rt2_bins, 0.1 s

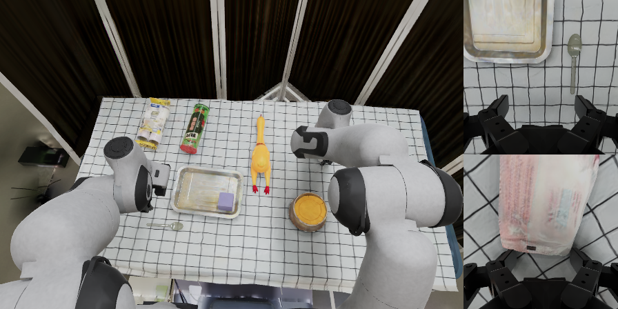R 600 -261 10, 0 0 -100, -60 -80 0, 70. L 383 310 124, 0 -1 -100, -100 6 0, 85. Camera 50 30 1077, 46 2 -89, 4 -100 -1

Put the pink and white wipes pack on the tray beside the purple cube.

0 128 128 128 128 128 128 45 127 139 130 128 128 128 1
